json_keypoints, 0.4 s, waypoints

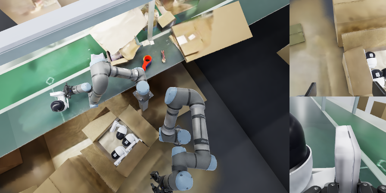R 631 -746 124, 78 -50 -38, -47 -87 17, 25. L 376 334 440, 49 1 -87, 0 -100 -1, 88. Camera 242 56 1419, -16 -21 -96, -78 62 0
{"right": {"points": [537.5, -685.9, 169.6, 641.6, -726.3, 120.2, 620.4, -765.4, 128.1]}, "left": {"points": [317.4, 332.8, 544.4, 376.0, 280.2, 439.0, 375.7, 387.8, 440.1]}}

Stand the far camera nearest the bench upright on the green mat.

{"right": {"points": [531.2, -696.4, 164.5, 629.0, -751.0, 120.2, 619.0, -768.0, 123.7]}}
